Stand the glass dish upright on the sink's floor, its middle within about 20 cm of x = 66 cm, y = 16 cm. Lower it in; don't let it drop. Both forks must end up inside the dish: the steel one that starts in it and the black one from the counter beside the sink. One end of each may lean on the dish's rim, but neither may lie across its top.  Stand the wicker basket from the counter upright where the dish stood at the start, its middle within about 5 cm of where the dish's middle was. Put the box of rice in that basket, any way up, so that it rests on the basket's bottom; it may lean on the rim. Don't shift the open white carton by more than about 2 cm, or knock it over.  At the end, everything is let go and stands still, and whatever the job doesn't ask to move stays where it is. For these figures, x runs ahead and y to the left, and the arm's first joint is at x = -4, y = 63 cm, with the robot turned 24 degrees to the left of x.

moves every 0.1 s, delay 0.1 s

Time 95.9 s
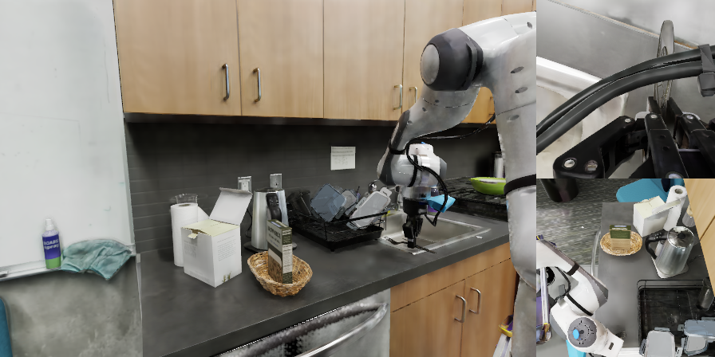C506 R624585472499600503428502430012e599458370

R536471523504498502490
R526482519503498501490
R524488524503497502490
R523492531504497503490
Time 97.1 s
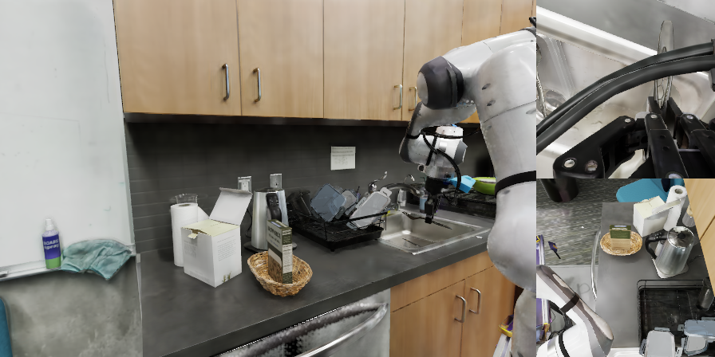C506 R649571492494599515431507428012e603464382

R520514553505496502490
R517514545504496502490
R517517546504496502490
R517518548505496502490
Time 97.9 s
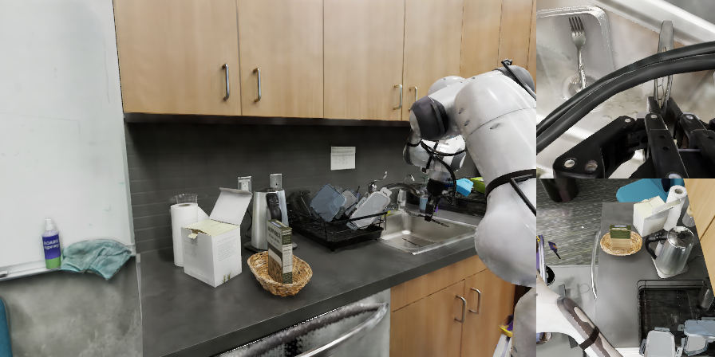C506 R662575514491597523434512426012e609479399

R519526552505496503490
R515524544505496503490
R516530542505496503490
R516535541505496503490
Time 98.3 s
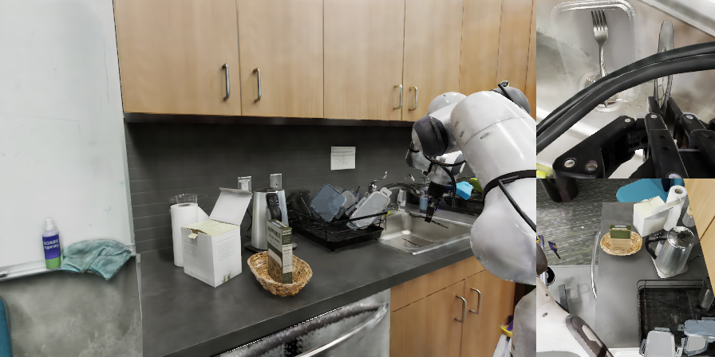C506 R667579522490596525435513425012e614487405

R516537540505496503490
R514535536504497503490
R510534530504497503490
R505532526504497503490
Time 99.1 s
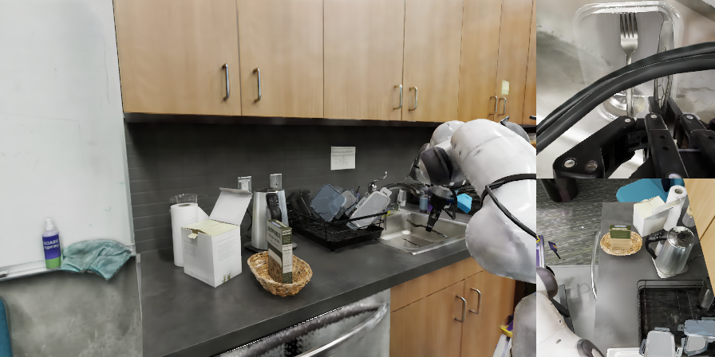C506 R674593533489595528437515424012e623505412

R498519514503498503490
R498518513503499503490
R498518512503499503490
R497517512503499503490
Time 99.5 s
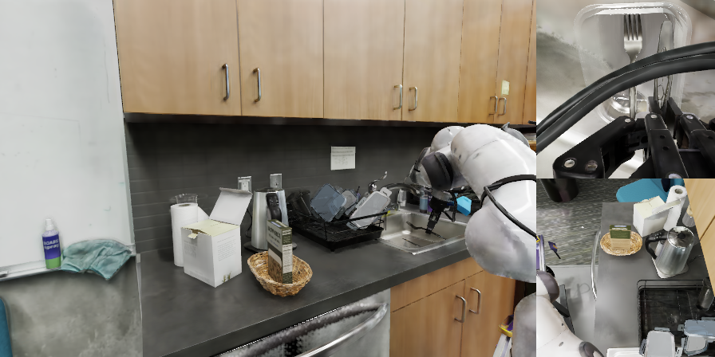C506 R675596534489595528437515424012e624508413

R497515511503499503490
R496512511503499503490
R496510510503499503490
R496509510503499503490
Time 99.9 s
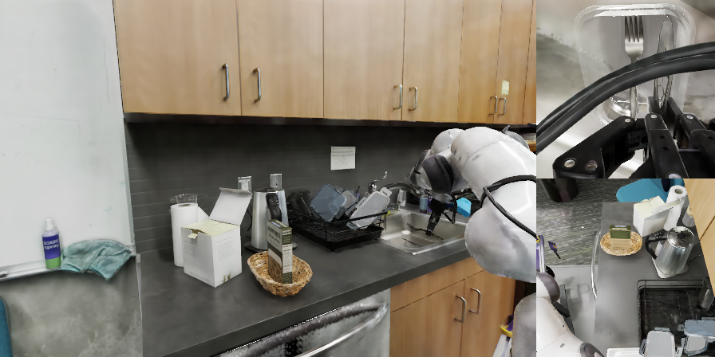C506 R675597534489595528438515423012e625510413

R496509509503499503490
R496510509503499503490
R497510507502499503490
R499508505
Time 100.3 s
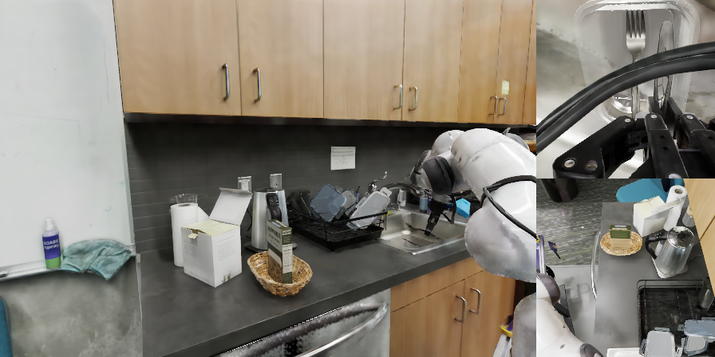C506 R674599536487595530437515424012e625512413

R500504503
hold
R498497500
R498497499
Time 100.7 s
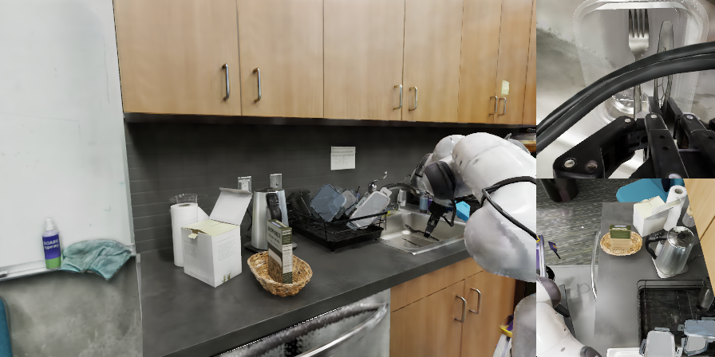C506 R675601537486594531438515423012e627514414

R498498499
R499499498
R499499498
R500499498
R500499498
R500499498
R500499498
R500499498
R500499498
R500499498
R500499498
R500499498
R500499498
R499513500
R498525501
R498533503
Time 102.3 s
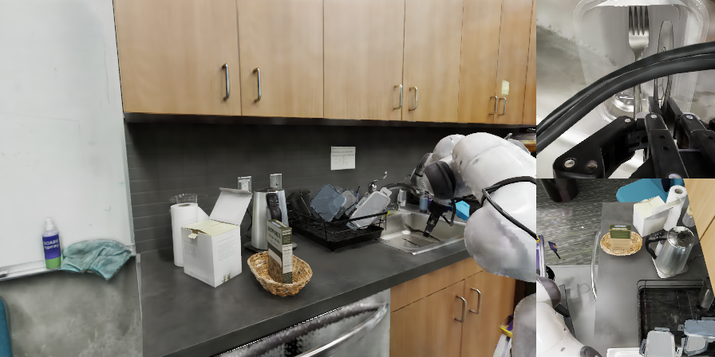C506 R674601537485594530438515423012e627514414

R499529505
R502529508
R504525511503501498490
R505522513503500498490
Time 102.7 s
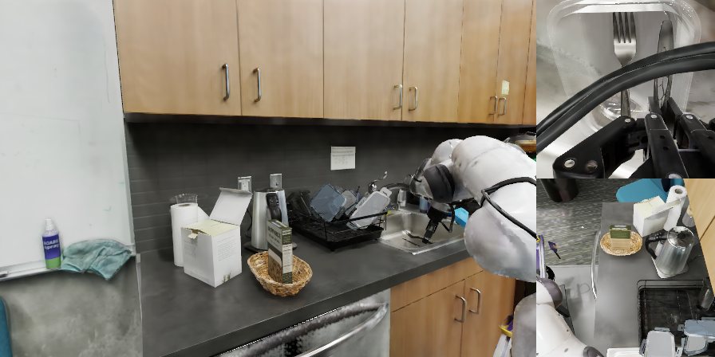C506 R672608535484595528438512423012e627517414

R505520514503500498490
R505518514504500498490
R505517514504500498490
R505517514503500498490
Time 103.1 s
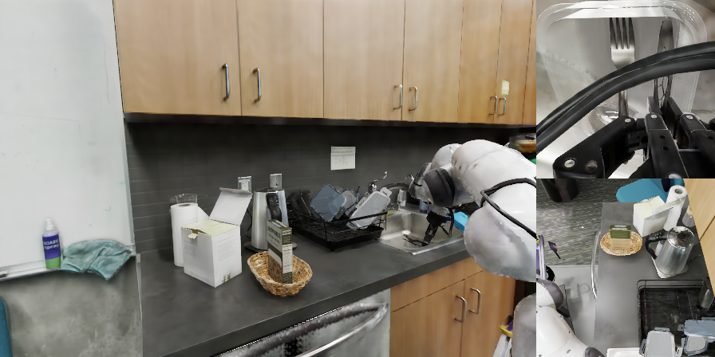C506 R672612536484595528438512423012e627520415

R504516514503500498490
R505516514503500498490
R504513512503501498490
R505510512503501498490
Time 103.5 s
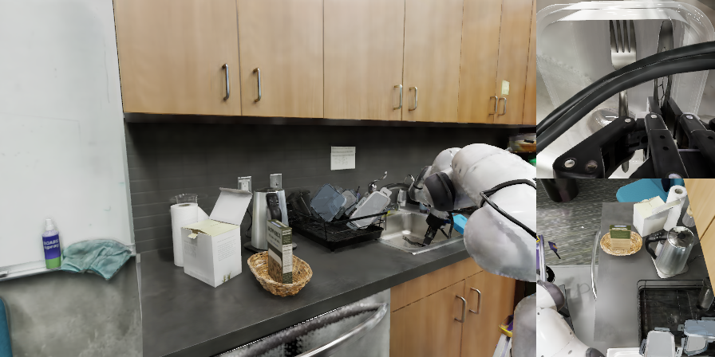C506 R672615536484595528438512422012e628522415

R505508511503501498490
R505506512503501498490
R504506511503501498490
R504507511503501498490
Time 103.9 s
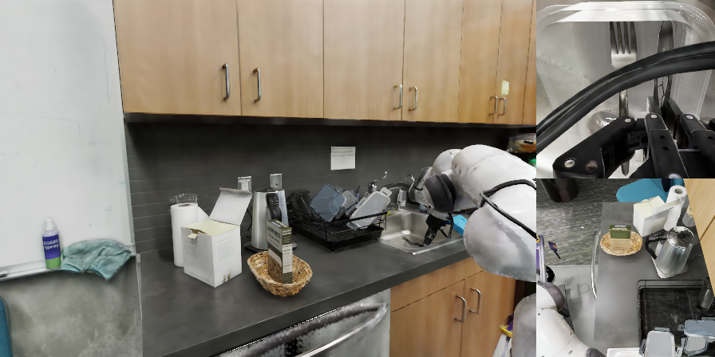C506 R672616537484595528438513423012e628524415

R504506510503501498490
R503503509
R501498508
R500495505
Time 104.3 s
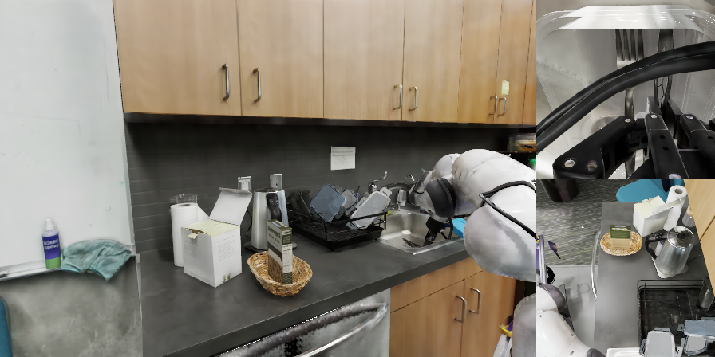C506 R673618538485594530438515423012e629526415

R499494503
R500496500
R500499498
R500500497
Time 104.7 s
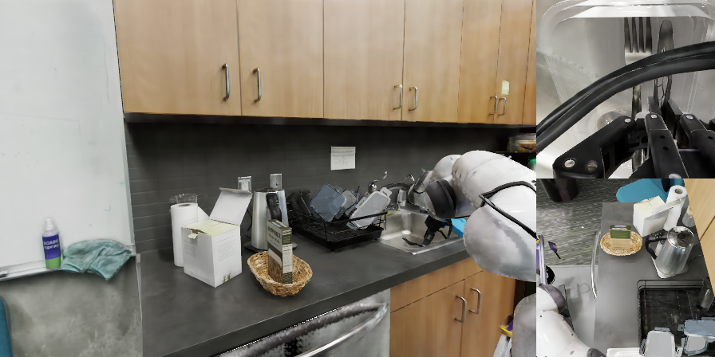C506 R673617540486594532438516424012e629527415

R500501497
R499501497
R499501497
R499501497
R499501497
R499500498
R499500498
R499499499
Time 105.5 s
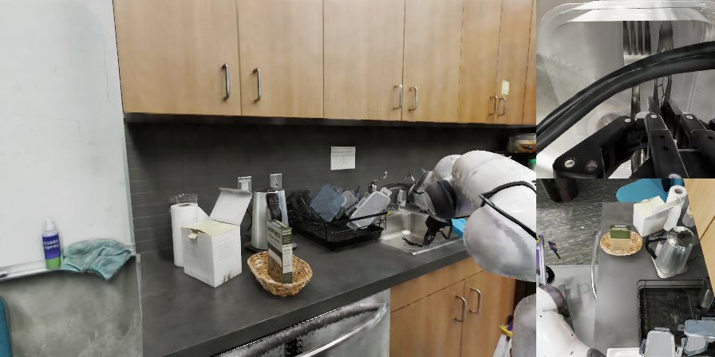C506 R673617539486594531438516424012e629527415

R499498499
R499498499
R499498499
R499498499500500500516
R499497499500500500516
R499497500500500500516
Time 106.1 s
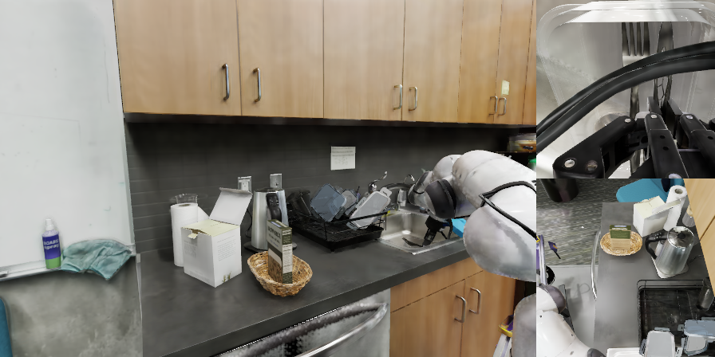C506 R673617539486594531437516424020e629527415

R499498500500500500508
R500477499
R500455498
R503442490
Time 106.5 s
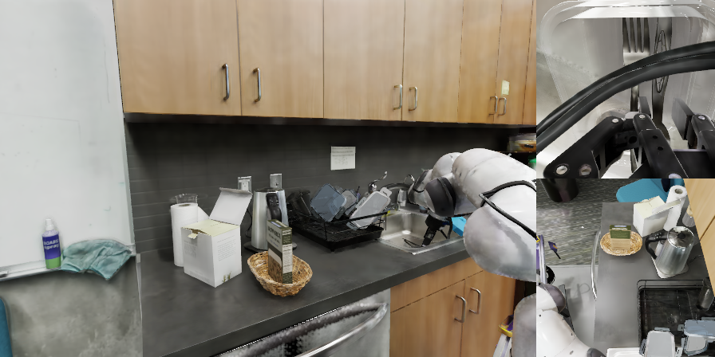C506 R673615539486594531438516424029e628524415

R504438480
R507443459
R510450441497499501500
R509453434497498501500
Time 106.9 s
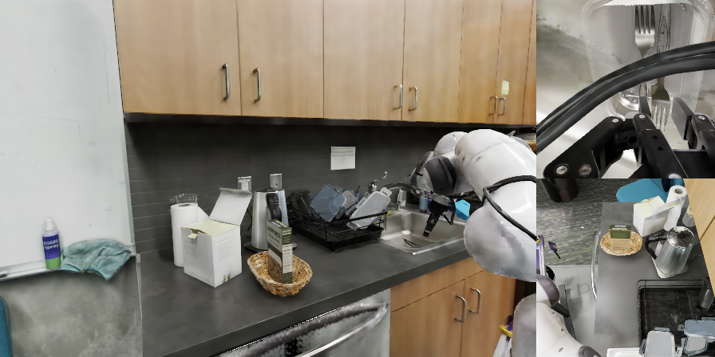C506 R675597536487594533437518425029e626509412

R505453434
R501466451
R498480468
R499493483
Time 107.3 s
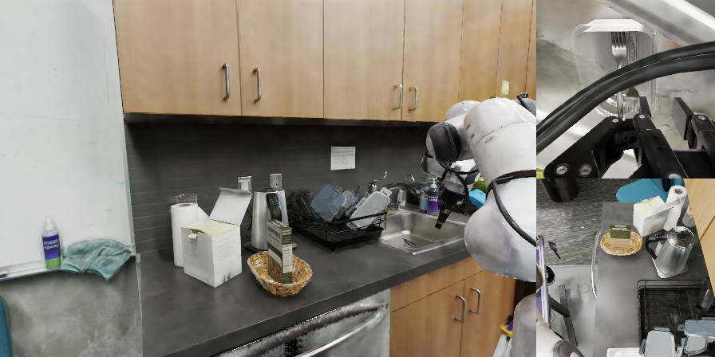C506 R677584521485594531437515424029e623491405

R502501492
R506503498
R509501500
R509498502
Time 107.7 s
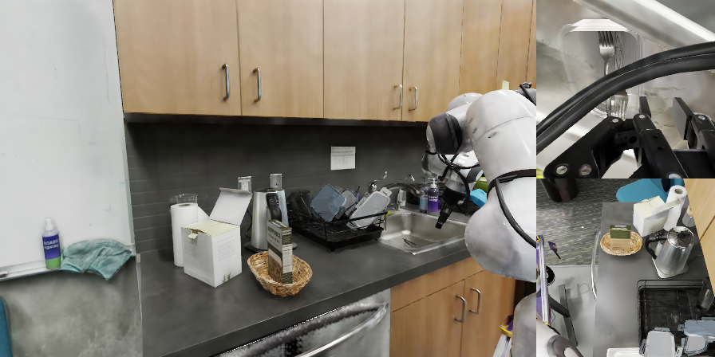C506 R675584518485594530438514423029e622486403

R507497502
R504498503
R501499504
R499499504
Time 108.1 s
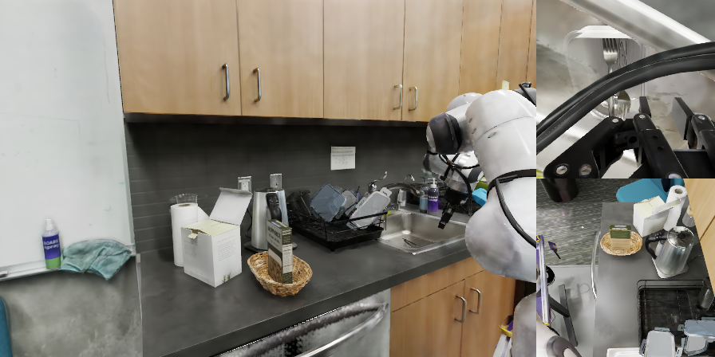C506 R678583517486594530438515423029e622486403

R499499504
R500499504
R501500503
R501500503
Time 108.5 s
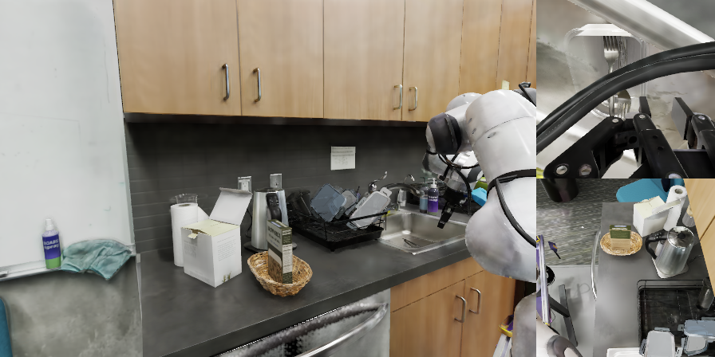C506 R677583518486594530438516423029e622486403

R501501502
R501502502
R501502501
R501502501
R501502501
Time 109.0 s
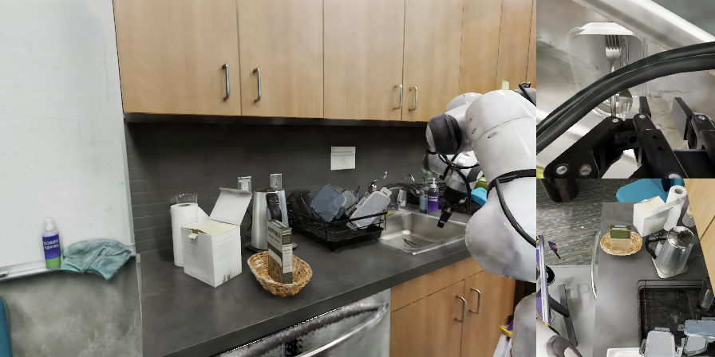C506 R677583518486594531438516423029e622486403

hold
hold
hold
hold
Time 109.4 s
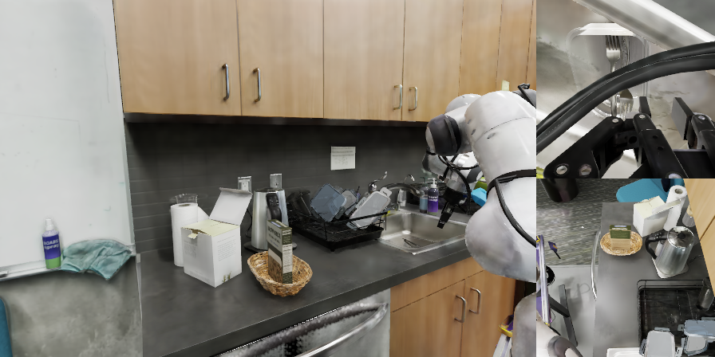C506 R678583518486594531438516423029e622487403

hold
hold
hold
hold
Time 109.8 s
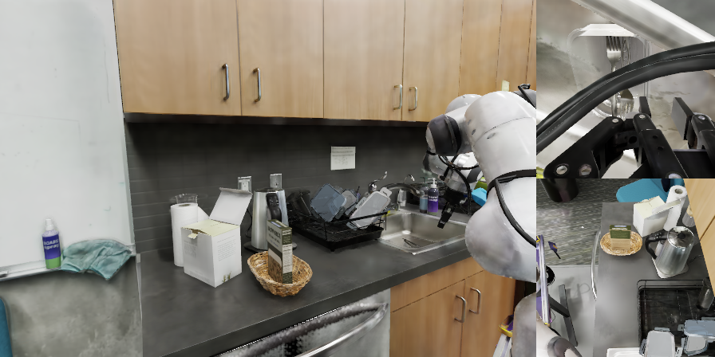C506 R678583518486594531438516423029e622487403

hold
hold
hold
hold
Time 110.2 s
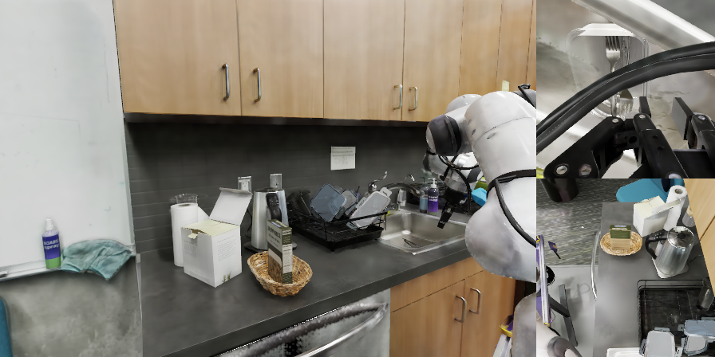C506 R678583518486594531438516423029e622487403

hold
hold
hold
hold
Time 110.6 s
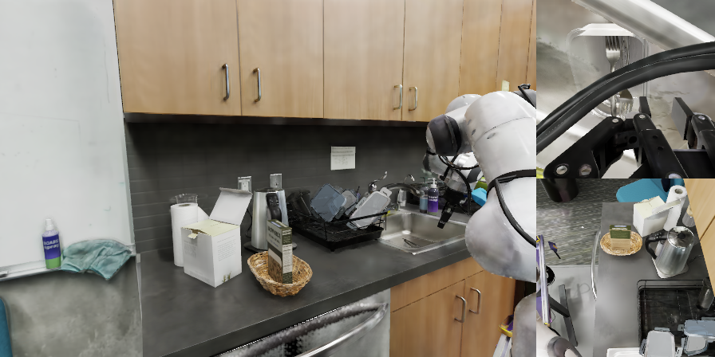C506 R678583518486594531438516423029e622487403

hold
hold
hold
hold
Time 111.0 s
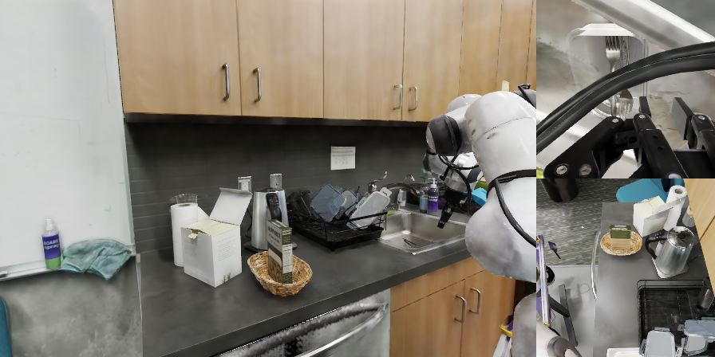C506 R678583518486594531438516423029e622487403

done
